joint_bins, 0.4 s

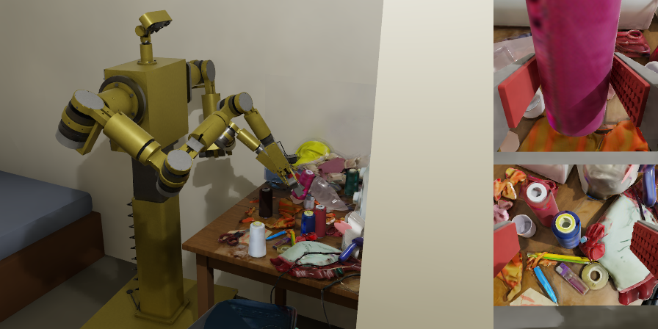R joints -33 88 -157 93 31 -89 -131, 596 -98 206, 47 22 -85, 42 -91 0, 83. L joints -99 -99 159 -105 45 94 -59, 548 150 120, 81 3 -59, 4 -100 1, 53. Camera 990 -1676 884, -32 88 -34, 94 34 0

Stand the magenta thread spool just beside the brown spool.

128 128 128 128 128 128 128 255 153 135 137 118 163 114 125 141
